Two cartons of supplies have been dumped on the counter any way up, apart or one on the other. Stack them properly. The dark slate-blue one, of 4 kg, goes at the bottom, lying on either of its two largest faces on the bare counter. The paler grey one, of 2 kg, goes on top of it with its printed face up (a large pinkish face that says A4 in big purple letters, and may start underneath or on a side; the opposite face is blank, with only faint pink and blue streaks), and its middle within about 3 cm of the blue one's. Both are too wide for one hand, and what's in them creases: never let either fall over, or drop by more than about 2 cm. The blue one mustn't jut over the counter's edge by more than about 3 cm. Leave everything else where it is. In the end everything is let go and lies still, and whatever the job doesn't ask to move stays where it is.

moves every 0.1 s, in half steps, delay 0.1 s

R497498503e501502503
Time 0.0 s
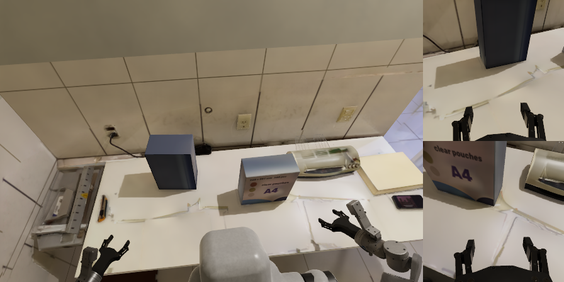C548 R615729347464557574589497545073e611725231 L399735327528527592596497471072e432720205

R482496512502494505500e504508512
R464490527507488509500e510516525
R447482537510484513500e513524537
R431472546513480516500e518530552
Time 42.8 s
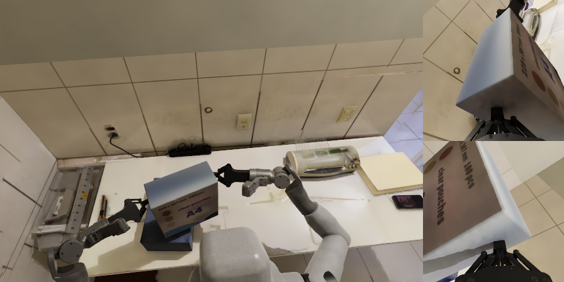C548 R493682369401505510501416554000e612723321 L439682344572518567544563436000e399727244

R463482458504488506500 L497494486502502501500e496472466
R465482458505490504500 L499498487
R461482457505488504500 L498498482
R456480453504488506500 L493496480501504498500
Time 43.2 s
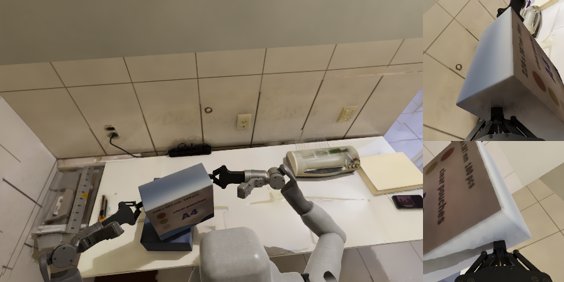C548 R488682367400505508500416554000e609723323 L434683342571519568544563437000e400725239

R455482455502488505500 L492494482e501478470
R456484453503488503500 L492494482502504501500e501472464
R456484453505486504500 L491498484
R465482458504488506500 L503496486502504501500
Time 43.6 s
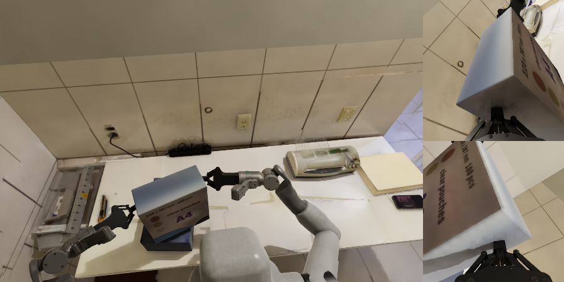C548 R482682365400505505499416554000e605724326 L429683339570519569546563437000e401723234

R471490459504488506500 L509502488e506484474
R471500459504488506500 L509512488e509480465
R469506458502488505500 L506518490
R472504457502490505500 L508512490501504498500
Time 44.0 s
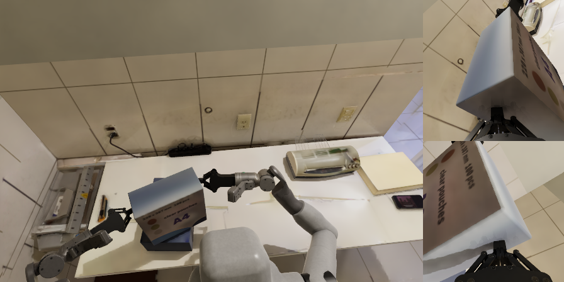C548 R479685364400505504498416554000e603725326 L426685337569518570546563438000e402720230

R474500458502490505500 L510510491e508482473
R476498456502488505500 L511512494e507474471
R476494456504488506500 L511510494
R477496459502490505500 L513506494
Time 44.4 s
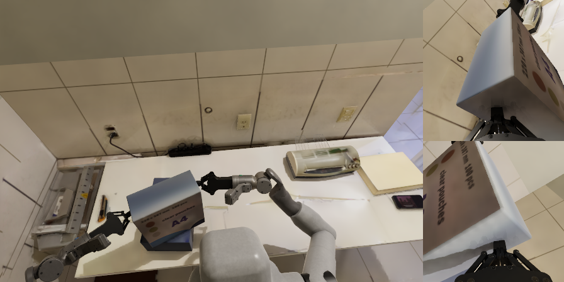C548 R477688363400504503498416554000e602726326 L424688336569518570547564438000e404718225

R478502463501490503500 L512508496e504476480
R483504467502490501500 L512510496498504499500e502468477
R484506468500492500500 L511514498
R486510471499492497500 L511514498
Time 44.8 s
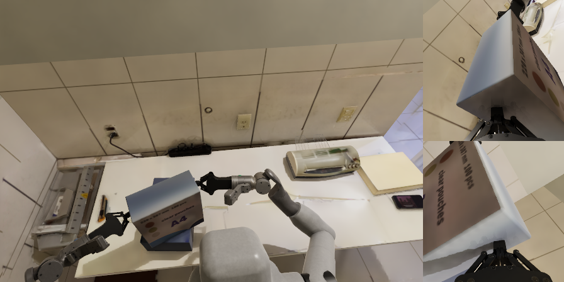C548 R476688363400503503499415553000e602727326 L424688336569516570547564439000e405715222

R487512473499492497500 L510514497495502502500e499474487
R486514475499492497500 L509516499493502502500e500466483
R486514475499494497500 L509516499495502502500
R488514476499494497500 L509512499
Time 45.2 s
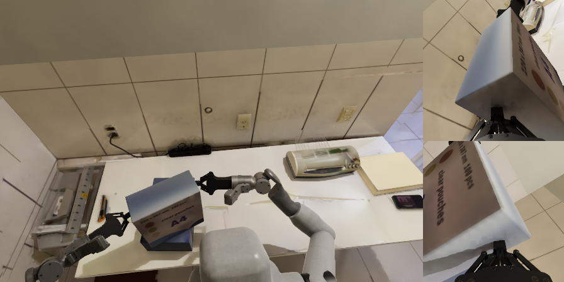C548 R476688363400503503499416554000e602727326 L423689336569517571548563439000e405711220

R489514479499494497500 L507508498
R490512481499494497500 L504508500e500470489
R491512484 L504508500e499466485
R491512484499496497500 L502508501496500499500
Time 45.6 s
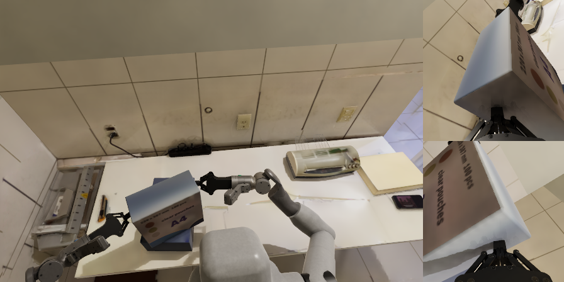C548 R476688363400503503499416554000e602727326 L423690335569517570547564439000e405708219

R492512486 L500506500
R494512489 L500504500
R495512492500498496500 L499502502
R494512493 L497502501498498499500
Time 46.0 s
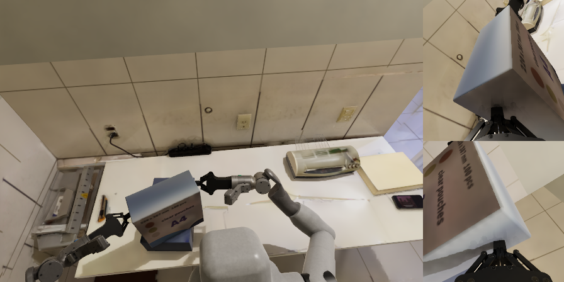C548 R476688363400503503499416554000e602727326 L423690336569518571547563438000e405706218

R496512494 Le502488494
R497510497499500497500 L497502501e502488494
R497510497 L497500501
R495508496
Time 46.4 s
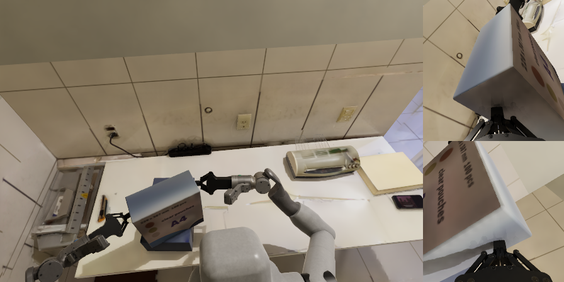C548 R476688364400504503499416554000e602727326 L422691336568518571548562438000e405705217

R496506494
R496506494
R496506494
R496506494
R496506494
R496506494
R496504494
R498504495
R498504495
R496504494
R496504494
R498504495
R494504489 L504500500
R492506482500496500500 L510500497500502500500
R491504479500494500500 L511500498
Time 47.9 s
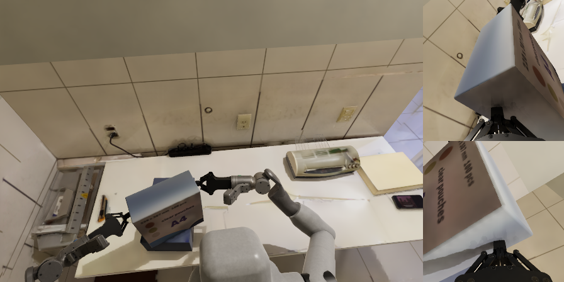C548 R476689364400504504499416554000e602727326 L422690336568518571548562438000e405705217

R490502477500492500500 L513500499502504501500
R485500488501496498500 L505498508501502503500
R481498499 L498496521501498503500
R476498506498498499500 L496494526499498502500
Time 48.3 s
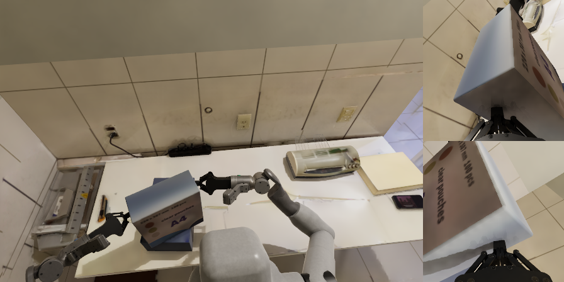C548 R475689364400504504499416554000e601727326 L422690337568518571548563439000e404705218

R476498508498498499500 L496494526499498502500
R477498508499500497500 L496494526500498504500
R476498508 L496494526500498504500
R478498502499498497500 L500494522
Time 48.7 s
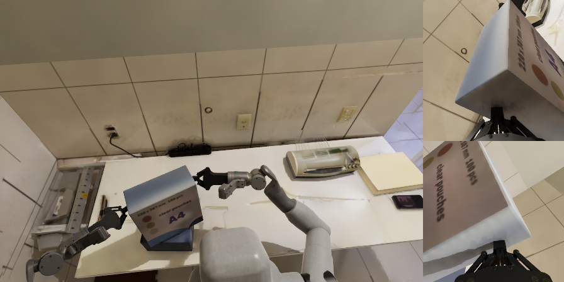C548 R472688370400505507500417555000e597726329 L419689342565520574548564440000e401703221

R478500502 L500496522499498502500
R477500504498498499500 L499498523
R476500506499498497500 L501498526501498503500
R474500505499498497500 L500498528501498503500e485506522
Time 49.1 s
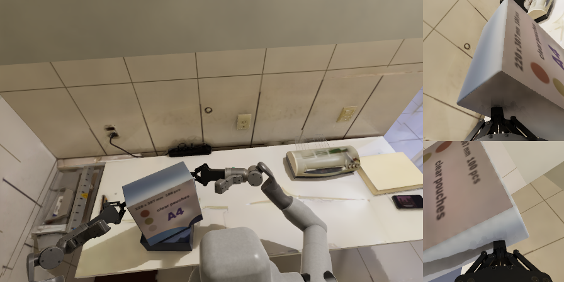C548 R470688374401506509500417556000e595725331 L417689346562521575549564441000e399702224

R474500505499498497500 L500498528501498503500e484506524
R474500505498498499500 L501498526501500503500
R477500498 L505498521499500502500
R477500498501498498500 L505500521499500502500
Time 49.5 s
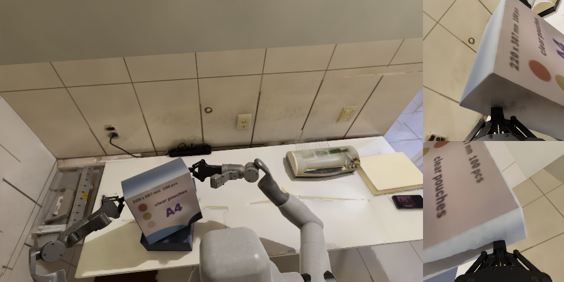C548 R468688379401507511501418558000e591723334 L414689352559522578550565443000e397702227

R474502501 L503502525501500503500
R473502502500498500500 L502502527501500503500
R473502502498498499500 L502502527500500504500
R471502502 L502502527500500504500
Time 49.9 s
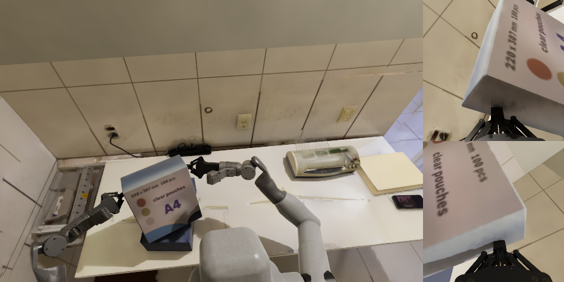C548 R465689385401508514502419558000e588722335 L411690357556524580551566445000e395701230

R471502504501498498500 L504504527501498503500
R474500496 L507502520
R474502494500496500500 L510502519499502502500e491504518
R473504498498496499500 L508504523499500502500e490504520
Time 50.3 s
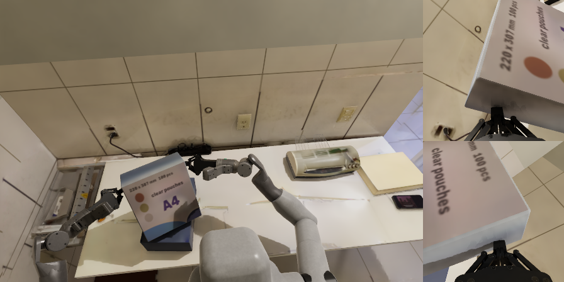C548 R463690390402510517502419559000e585721337 L409691362552525582552567447000e393700233

R470504499498498499500 L508506524501500503500
R470504499 L507506526
R470504499501496498500 L507506526501502503500
R470504499501496498500 L510506525500500504500
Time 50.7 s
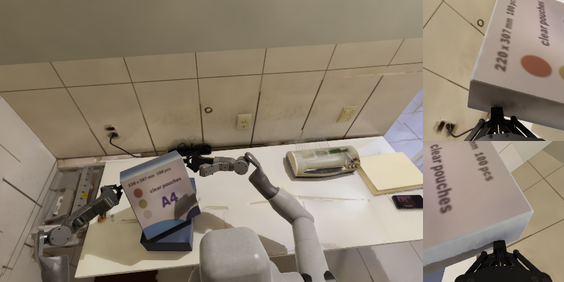C548 R460692395403511520503420560000e582720338 L406693367549525583553568448000e391699236

R473500492 L512504518
R471502491502496501500 L512504518501502503500
R470504495500498500500 L512508524501500503500
R469504497 L512508524
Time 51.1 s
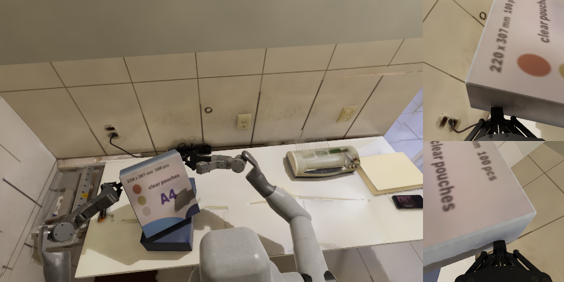C548 R458694398403512521504421561000e580719339 L404694370546527585553568450000e390698238

R469504497500496500500 L512508524501502503500
R467504496501498498500 L512508524501502503500
R468504494 L514508525501502503500
R470500488 L516506519
